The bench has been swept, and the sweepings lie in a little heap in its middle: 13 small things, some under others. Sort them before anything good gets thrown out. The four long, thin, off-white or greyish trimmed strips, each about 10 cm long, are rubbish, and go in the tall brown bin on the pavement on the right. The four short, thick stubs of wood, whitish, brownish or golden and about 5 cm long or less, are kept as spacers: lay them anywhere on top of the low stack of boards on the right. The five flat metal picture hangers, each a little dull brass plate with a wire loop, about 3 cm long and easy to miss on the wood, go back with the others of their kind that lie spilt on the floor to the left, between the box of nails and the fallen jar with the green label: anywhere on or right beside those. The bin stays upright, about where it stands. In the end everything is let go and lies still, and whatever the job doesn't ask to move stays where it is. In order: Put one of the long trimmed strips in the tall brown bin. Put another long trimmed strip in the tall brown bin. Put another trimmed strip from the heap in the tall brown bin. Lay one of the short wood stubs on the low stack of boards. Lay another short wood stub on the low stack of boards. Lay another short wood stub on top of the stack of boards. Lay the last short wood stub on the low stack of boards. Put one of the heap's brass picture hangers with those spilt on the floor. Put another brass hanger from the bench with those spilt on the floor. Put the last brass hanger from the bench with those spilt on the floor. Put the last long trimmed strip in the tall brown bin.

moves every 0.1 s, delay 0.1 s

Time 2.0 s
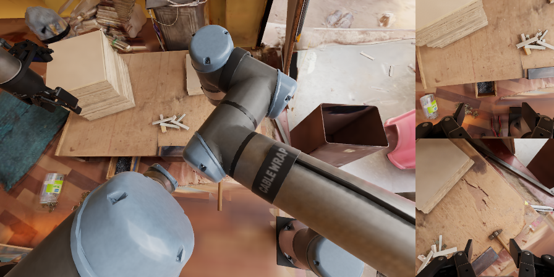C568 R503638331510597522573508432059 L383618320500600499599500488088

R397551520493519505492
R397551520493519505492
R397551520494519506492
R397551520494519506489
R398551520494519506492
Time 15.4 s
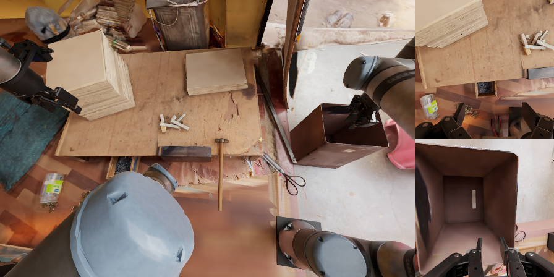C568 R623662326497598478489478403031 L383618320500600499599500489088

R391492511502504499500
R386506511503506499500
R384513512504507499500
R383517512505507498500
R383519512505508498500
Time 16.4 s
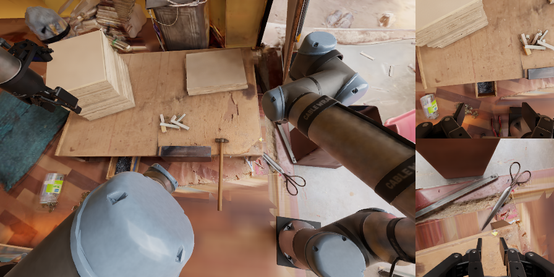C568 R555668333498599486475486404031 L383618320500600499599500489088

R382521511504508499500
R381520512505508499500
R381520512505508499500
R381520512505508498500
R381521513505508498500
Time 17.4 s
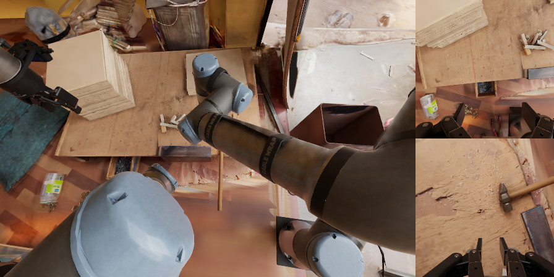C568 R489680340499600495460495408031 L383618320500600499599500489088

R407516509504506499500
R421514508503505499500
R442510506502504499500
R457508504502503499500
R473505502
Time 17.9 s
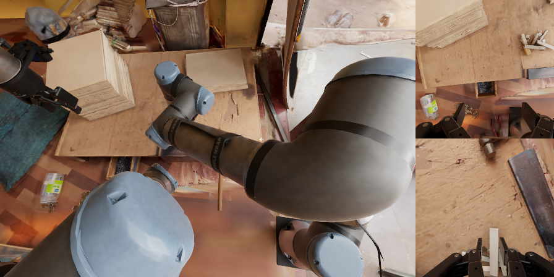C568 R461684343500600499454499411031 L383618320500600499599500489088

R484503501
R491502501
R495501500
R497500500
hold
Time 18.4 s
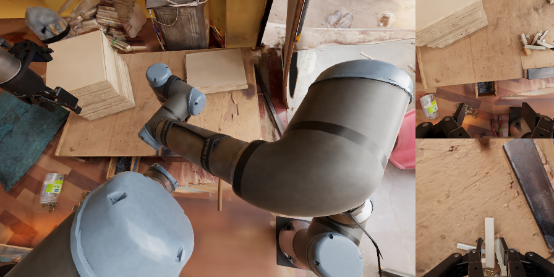C568 R457685343500600500454500411031 L383618320500600499599500489088

hold
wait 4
R505508498
R510516496
R510523496500500500505
R508527497500500500505
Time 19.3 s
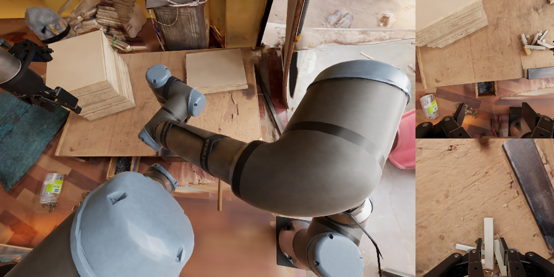C568 R458687342500600500454500411031 L383618320500600499599500489088

R506526498
R504523499500500500505
R502517500
R502511500
R502507500500500500464
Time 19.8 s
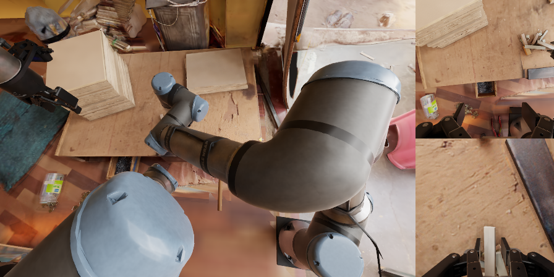C568 R459694342500600500454500411036 L383618320500600499599500489088

R502504500500500500464
R502502500500500500464
R502502500
R502496500500500500473
R502490500500500500481
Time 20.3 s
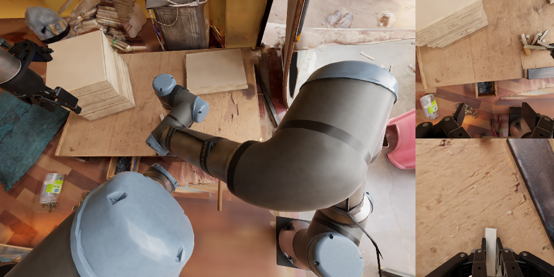C568 R459694342500600500454500411019 L383618320500600499599500489088

R502478500500500500481
R501466500500500500481
R499459500
R499456501
R499462501
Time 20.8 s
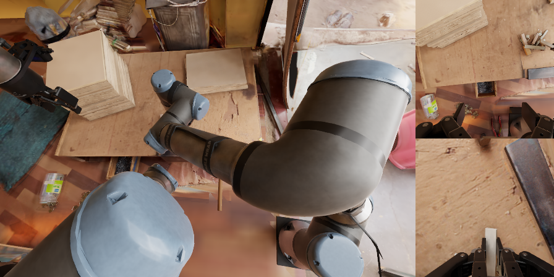C568 R460687342501600500454500411019 L383618320500600499599500489088

R499469500
R499478500
R499486500
R499491501
R499494501
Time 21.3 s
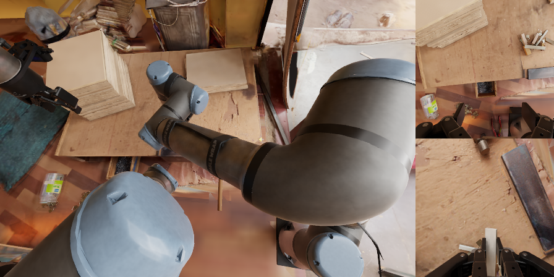C568 R460681342501600500454500411019 L383618320500600499599500489088

R499495501
R499496501
R499496500
R499497500
hold
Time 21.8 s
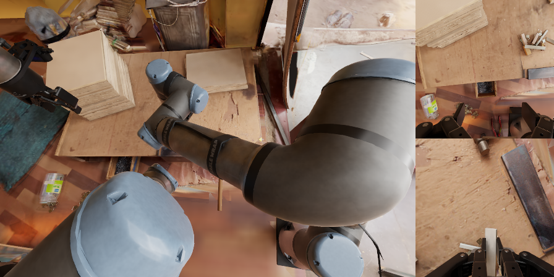C568 R460680342501600500454500411018 L383618320500600499599500489088

hold
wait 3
R511500499499499500490
R522498497
R546495495498497501490
R566492493497496501490
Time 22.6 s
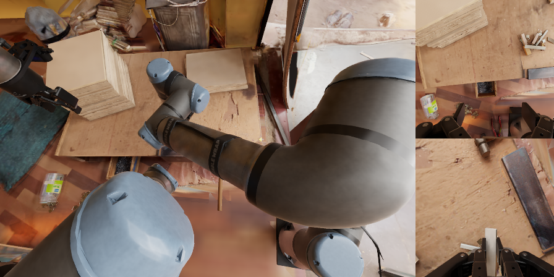C568 R462679341500600500454500411018 L383618320500600499599500489088

R586490491496494501490
R600488489496493502490
R609487488495492502490
R615486487495492502490
R617486487495492502490
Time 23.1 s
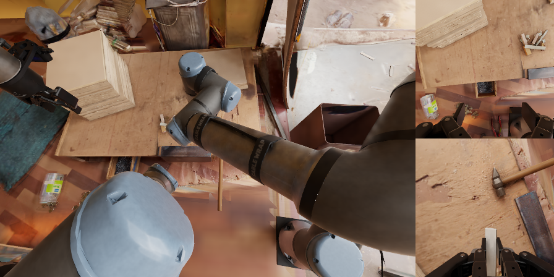C568 R490675339499600496461496408018 L383618320500600499599500489088

R618486486495492501490
R619486485495492501490
R619486485495492501490
R619485485495492502490
R619485485495492502490
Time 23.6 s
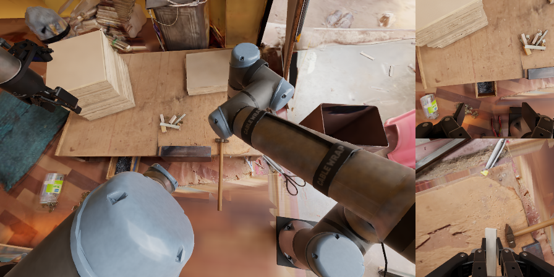C568 R525670336498600491469491406018 L383618320500600499599500489088

R619485485495492502490
R619486485495492502490
R618486485495492501490
R618486485495492501490
R618485485495492501490
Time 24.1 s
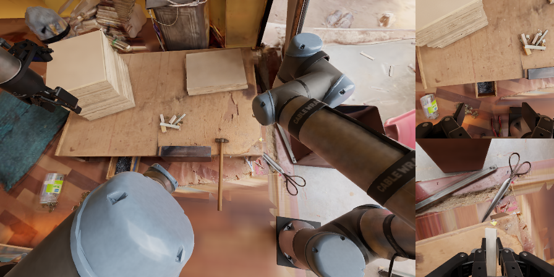C568 R561666333498599486477486404018 L383618320500600499599500489088

R619485485495492502490
R619484486495492502490
R619484485495492502490
R619485485495493502490
R619487485496493501490
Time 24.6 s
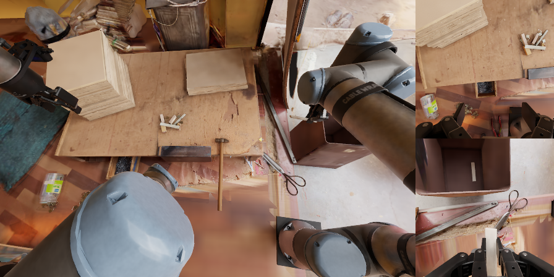C568 R593661329497598481484481403018 L383618320500600499599500489088

R615503486497495501490
R611519487498497501490
R588549489
R567574492
R542595494
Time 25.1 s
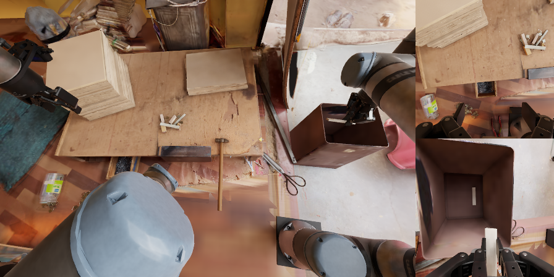C568 R628666326497598478489478403018 L383618320500600499599500489088

R524609495
R512616496
R506619497
R503619497
R501619497
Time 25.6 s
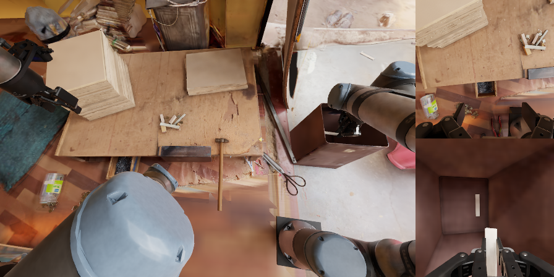C568 R634695326497598478489478403018 L383618320500600499599500489088

R501607497
R500596496
R500579496
R500565496
R500550497
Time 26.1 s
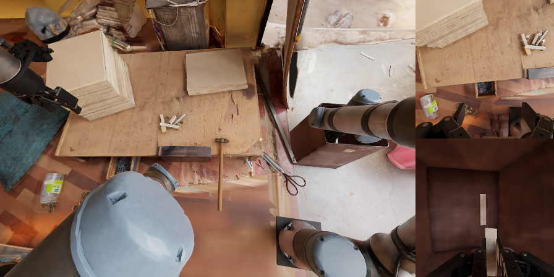C568 R634728326497598478489478403018 L383618320500600499599500489088

R500538497
R501525497499500500514
R501515498500500500513
R501509499500500500513
R501505499500500500513
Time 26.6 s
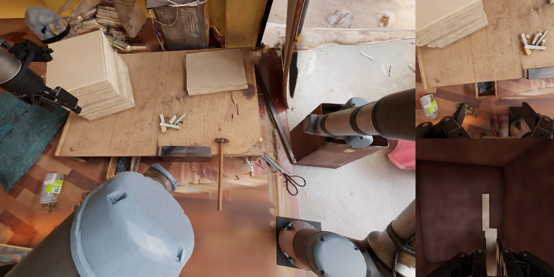C568 R634736325497598478489478403019 L383618320500600499599500489088

R501503499500500500513
R501502499
R501502499
hold
hold
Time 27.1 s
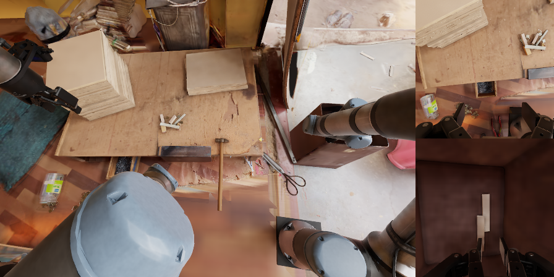C568 R634737325497598478489478403032 L383618320500600499599500489088

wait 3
R500488500
R500476500
R499453500
R499432500
R499413499
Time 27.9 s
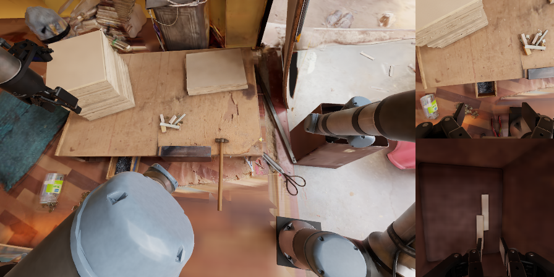C568 R634732325497598478489478403032 L383618320500600499599500489088

R499398499
R499389499
R499383499
R499381499
R499379498
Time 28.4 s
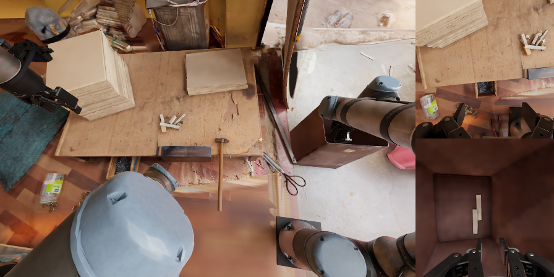C568 R634699325497597478489478403032 L383618320500600499599500489088

R492380499
R485382500
R459400502
R435418505
R413448507
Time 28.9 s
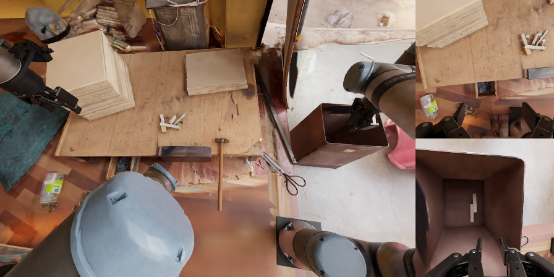C568 R629666326497597478489478403032 L383618320500600499599500489088

R398473509501500500500
R389493510502501499500
R385506509503501499500
R383513510504502499500
R382517510504502499500
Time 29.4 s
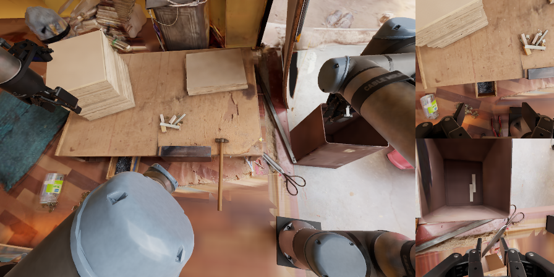C568 R598661329498598480488480403032 L383618320500600499599500489088

R381518510505502500500
R381519510505502500500
R381519510505501500500
R381520510504501500500
R381521509504501500500
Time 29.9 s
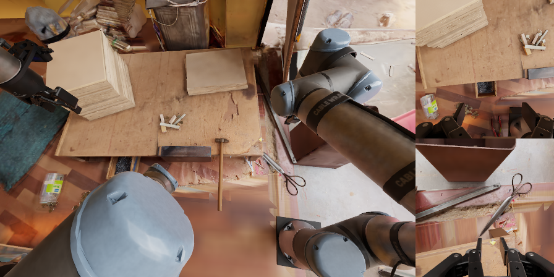C568 R563666333498599485486485402032 L383618320500600499599500489088

R381521509504502499500
R381521509504502499500
R381520510504502499500
R381520510504502500500
R381520511504502500500
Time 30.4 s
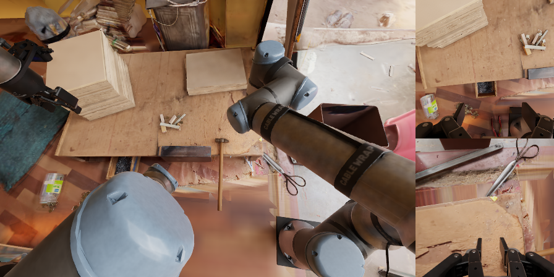C568 R531672335499599488485488402032 L383618320500600499599500489088

R381520511505502500500
R381520511505501499500
R381520511505501499500
R381520510505501499500
R381520510504502499500
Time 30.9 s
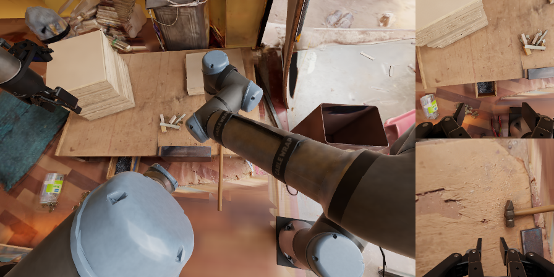C568 R496678339499600493483493402032 L383618320500600499599500489088

R381520510504502500500
R386519510504502500500
R391519509504501500500
R408516507503501499500
R422514506503501499500
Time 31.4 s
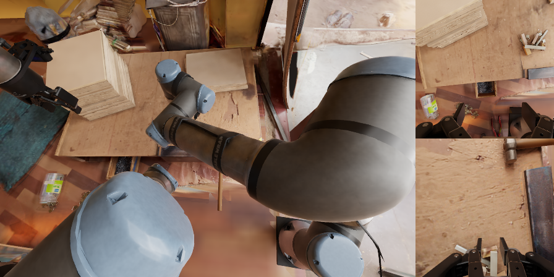C568 R461684342500600498481498402032 L383618320500600499599500489088

R442511504
R458508502
R473505501
R484503500
R492501499
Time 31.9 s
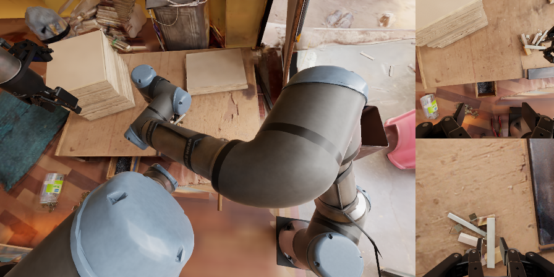C568 R444687344500600500480500402032 L383618320500600499599500489088

R496501499
R498500499
hold
hold
hold
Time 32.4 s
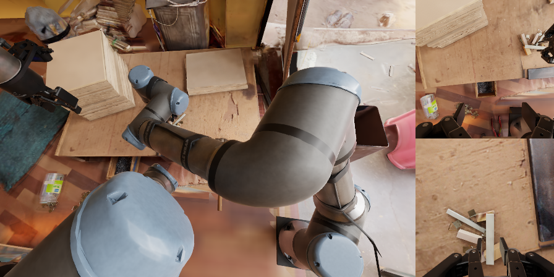C568 R443687344500600500480500402032 L383618320500600499599500489088

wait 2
R505507499
R510513498500501500500
R510519498
R508522499
R506521500
R504520501
R503515501
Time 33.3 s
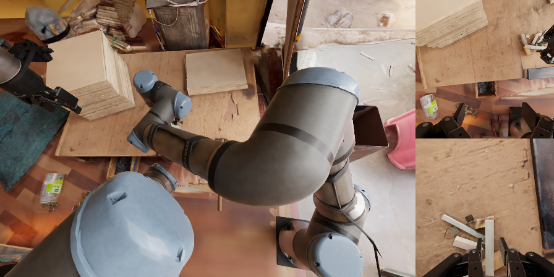C568 R445692343500600500480500402032 L383618320500600499599500489088

R502510501
R502506501500500500468
R502504501500500500468
R502502501500500500468
R502501500
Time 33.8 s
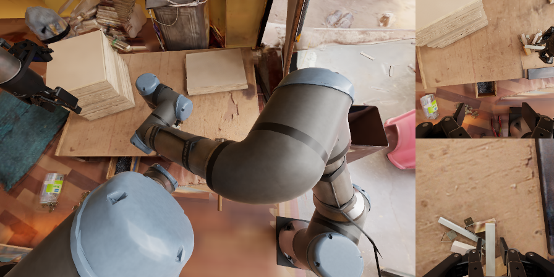C568 R445695343500600500480500402023 L383618320500600499599500489088

R502494500500500500477
R501489500500500500486
R501477499500500500486
R500465499500500500486
R499458500
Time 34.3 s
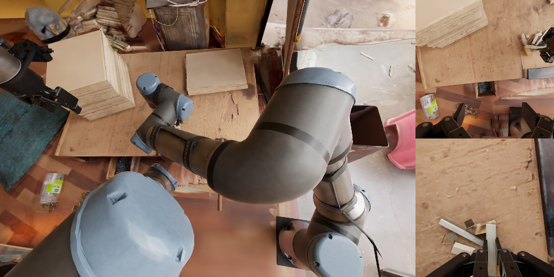C568 R446693343501600500480500402014 L383618320500600499599500489088

R498455500
R498461500
R498468500
R498477500
R499484500
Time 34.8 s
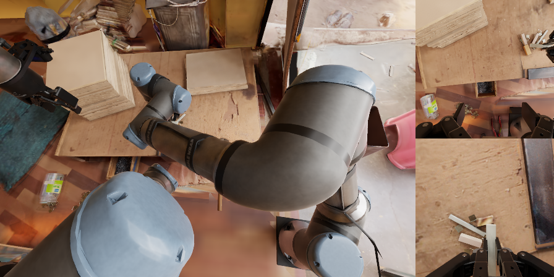C568 R446683343501600500480500402014 L383618320500600499599500489088

R499489500
R499492500
R498494500
R498495500
R498496500
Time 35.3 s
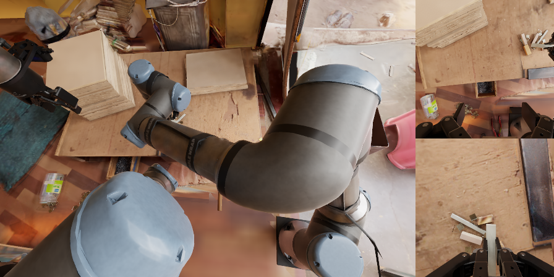C568 R446681343501600500480500402014 L383618320500600499599500489088

R499497500
R499498500
hold
hold
hold
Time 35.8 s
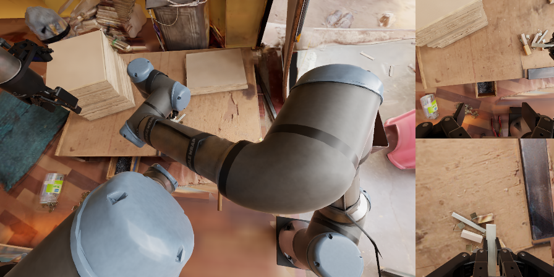C568 R445680343500600500480500402014 L383618320500600499599500489088

hold
R511500499
R523498497
R546496495498499501490
R567493494
R586490492496499501490
R600489490496499501490
R610487488496498501490
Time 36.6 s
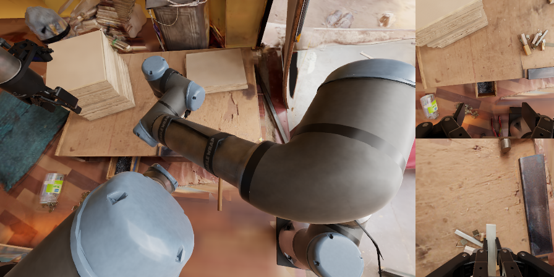C568 R460678342500600498480498402014 L383618320500600499599500489088

R615487487495498501490
R617487487495498501490
R618487486495498501490
R619487486495498501490
R619487486495498501490
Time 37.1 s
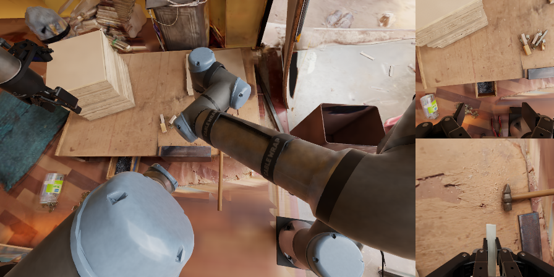C568 R497673339499600493483493402014 L383618320500600499599500489088

R619487486495498501490
R619487485495498500490
R619487485495499500490
R619487485495499500490
R619487485495499501490
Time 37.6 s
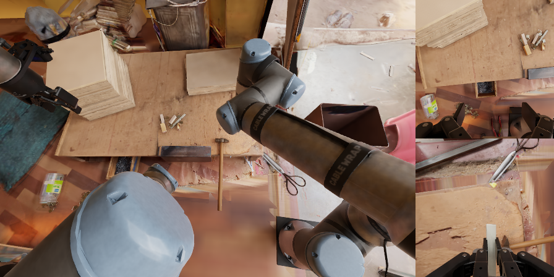C568 R529669336499599489485489402014 L383618320500600499599500489088

R619486485495498501490
R619486485495498501490
R618486485495498501490
R619486485496498501490
R619486485496498501490
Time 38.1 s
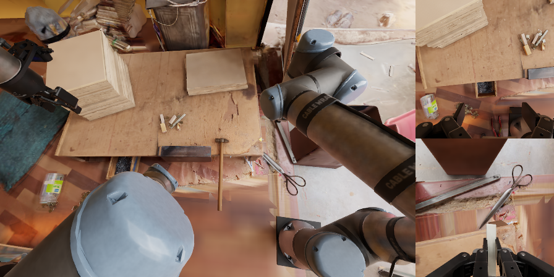C568 R568664332498599483487483402014 L383618320500600499599500489088

R619486485496498501490
R619486485495498501490
R619486485496499501490
R619488485496499501490
R614505486497499500490
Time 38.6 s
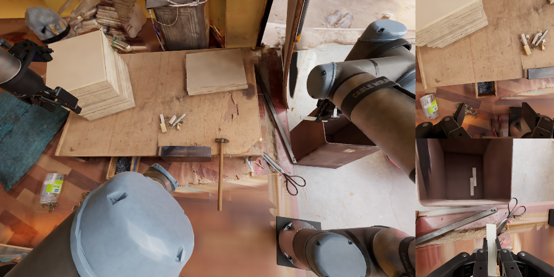C568 R603660328498598479489479403014 L383618320500600499599500489088

R610521486
R587551489
R565576492
R541596494
R523609495
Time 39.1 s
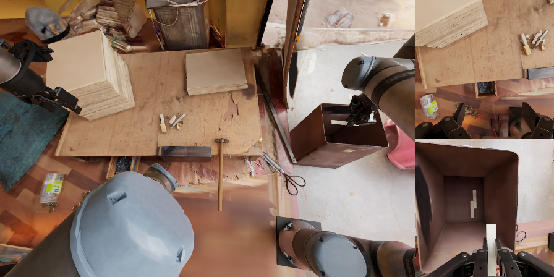C568 R629669326498598478489478403014 L383618320500600499599500489088

R512616496
R506619496
R503619497
R501618496
R501606496
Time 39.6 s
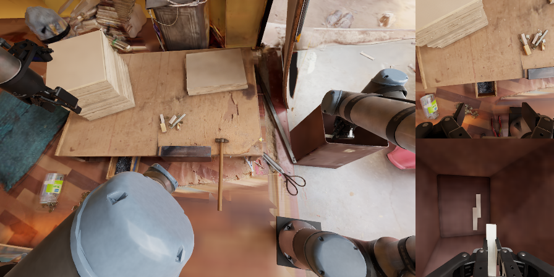C568 R633703326498598478489478403014 L383618320500600499599500489088

R500595496
R500578496
R500565497
R500549497
R500538497
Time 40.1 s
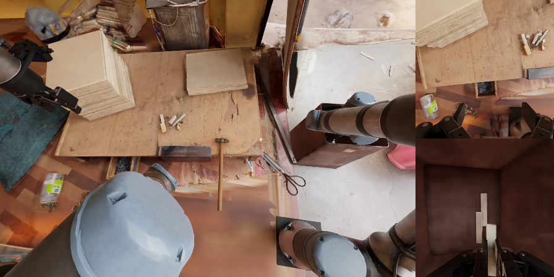C568 R633731326498598478489478403014 L383618320500600499599500489088

R501525497500500501514
R501516498500500501513
R501509498500500501513
R501505499500500500513
R501503499500501500513
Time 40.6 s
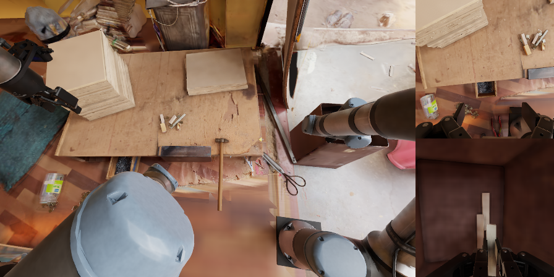C568 R633737325498598478490478403021 L383618320500600499599500489088

R501502499
hold
hold
hold
hold
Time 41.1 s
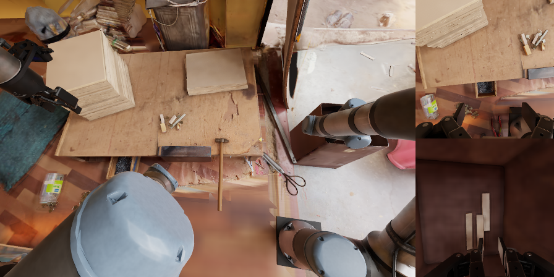C568 R634737325498598478489478403028 L383618320500600499599500489088

hold
R499489500
R499478500
R499455500
R499435500
R499415500
R499400500
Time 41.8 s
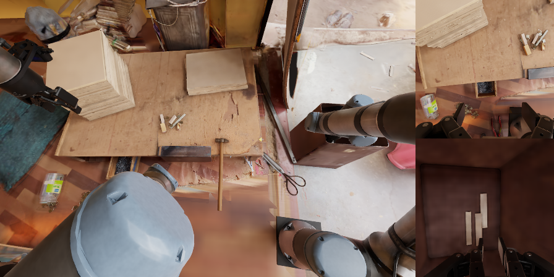C568 R634726325497597478489478403028 L383618320500600499599500489088

R499391499
R500385500
R500383499
R499382499
R494382499
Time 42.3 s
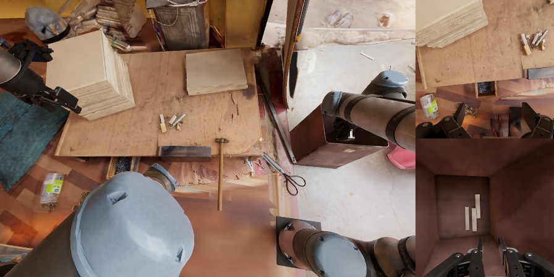C568 R634697325497597478489478403028 L383618320500600499599500489088

R489383500
R465398501
R443412503
R420441505500494501500
R403465507501490501500
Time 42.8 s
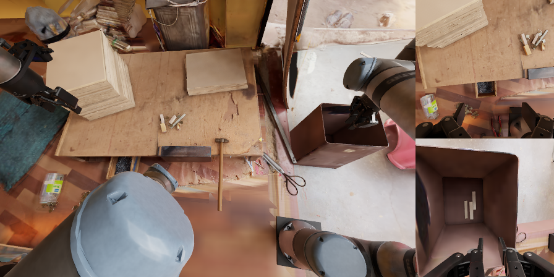C568 R625663326497597478489478403028 L383618320500600499599500489088

R394487507502481502500
R388502507502474503500
R386511507503469503500
R385515507503465503500
R384517507503464504500
